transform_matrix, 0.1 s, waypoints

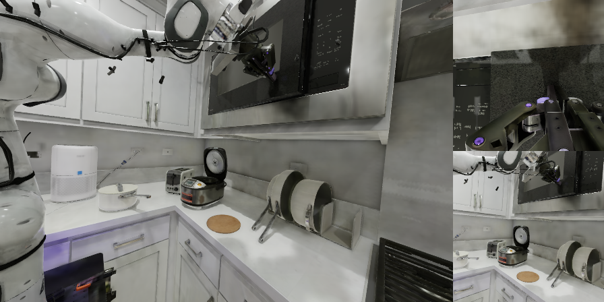R 565 -363 658, 85 -26 -46, 30 95 1, 0. Camera 138 -618 424, 69 72 -3, 72 -69 7
matrix: -0.432 0.299 0.851 0.565 0.143 0.954 -0.262 -0.363 -0.890 0.009 -0.456 0.658; gripper: 0.000

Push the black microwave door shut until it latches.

matrix: -0.431 0.304 0.850 0.584 0.140 0.953 -0.270 -0.363 -0.892 0.002 -0.453 0.658
